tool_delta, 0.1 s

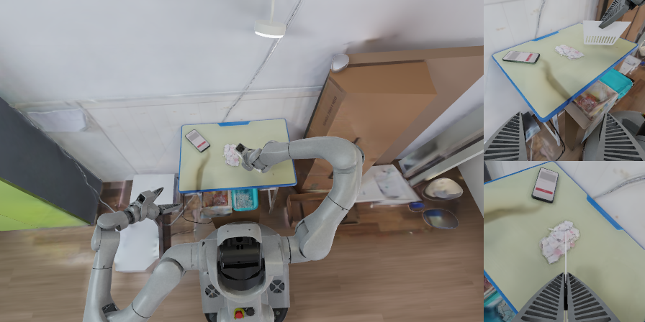R -8 1181 644, -18 86 48, 64 -27 72, 1. L -366 1176 437, 46 67 58, 78 0 -62, 119. Camera 1327, -2 88 47, 100 2 0

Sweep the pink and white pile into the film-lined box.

R509529518496496509499 L500500500
